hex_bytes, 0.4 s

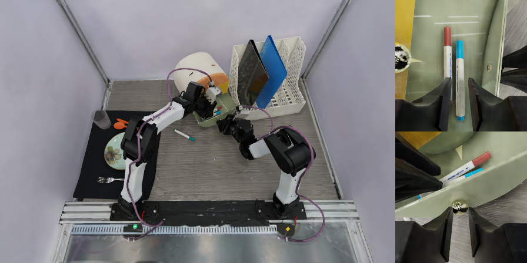R 86 899 566, -42 24 87, 83 49 27, 22. L 36 877 613, 65 65 40, 54 -2 -84, 24. Camera 963, -3 87 50, 100 3 0

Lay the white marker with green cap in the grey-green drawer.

8047FE802800800800FFF8F985963472D7858B2B9F
